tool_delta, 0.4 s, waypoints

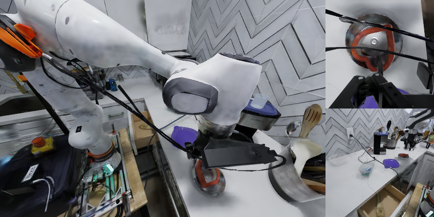R 137 376 203, 2 100 -1, -100 2 -7, 55. Camera 515, -1 57 82, 100 2 0

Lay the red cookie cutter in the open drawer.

R510498500498499491499
